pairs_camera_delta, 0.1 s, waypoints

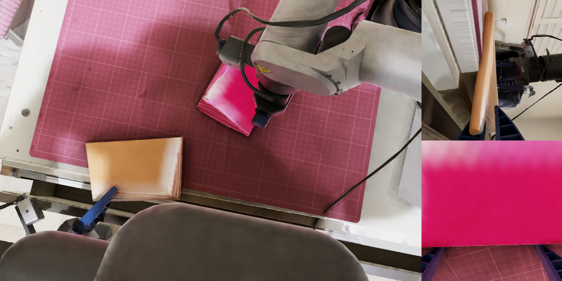R 120 -79 848, 4 17 98, 49 -86 13, 95. L -172 96 824, 65 -75 12, 3 -13 -99, 9. Camera 840, 4 -13 -99

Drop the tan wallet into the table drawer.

R: position x=+0 y=+0 z=+0 rotation rx=-0.4 ry=+0.0 rz=-0.3 grip=+1 | L: position x=+0 y=+2 z=-12 rotation rx=-0.4 ry=+0.0 rz=+0.2 grip=-9
